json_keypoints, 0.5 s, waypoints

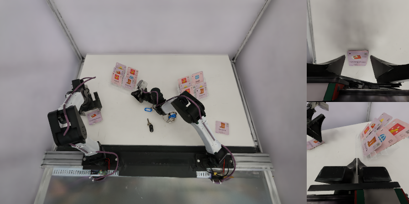R 406 161 39, 45 89 -5, 89 -45 2, 0. L 279 403 34, 28 13 -95, 41 -91 0, 90. Camera -179 11 941, 50 2 -87, 2 -100 -1
{"right": {"points": [351.9, 54.5, 45.3, 397.2, 165.9, 38.9, 415.0, 156.9, 39.2]}, "left": {"points": [245.6, 387.9, 148.7, 301.3, 353.0, 34.2, 256.8, 453.3, 34.6]}}

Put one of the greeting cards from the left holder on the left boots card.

{"right": {"points": [347.2, 55.7, 34.1, 391.6, 167.1, 22.6, 409.5, 158.1, 22.7]}, "left": {"points": [250.1, 386.3, 177.3, 306.3, 350.1, 63.3, 261.5, 451.2, 62.8]}}
